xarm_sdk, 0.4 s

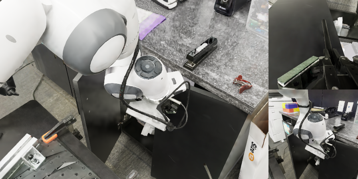R 663 36 234, 38 10 -92, -25 97 0, 13. Camera 122 -360 1052, 48 48 -73, 71 -70 0
arm.set_servo_cartesian([663.0, 36.4, 234.1, 179.9, 23.1, -165.8])
arm.set_gripper_position(124)

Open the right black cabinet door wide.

arm.set_servo_cartesian([613.5, 6.6, 233.2, 180.0, 20.6, -160.0])
arm.set_gripper_position(3)
